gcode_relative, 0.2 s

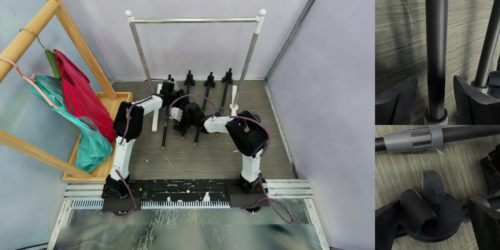R 374 17 47, 46 68 -57, 89 -30 35, 86. L 495 -23 35, 44 -63 -64, -14 -75 65, 47. Camera -111 -19 849, 49 0 -87, -3 -100 -1

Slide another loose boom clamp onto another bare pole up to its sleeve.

T1 G91 G1 X-12.9 Y-15.0 Z22.1 A-0.4 B-0.3 C-0.7 S86.4
T2 G91 G1 X-10.5 Y10.1 Z10.0 A0.1 B0.2 C0.0 S47.9
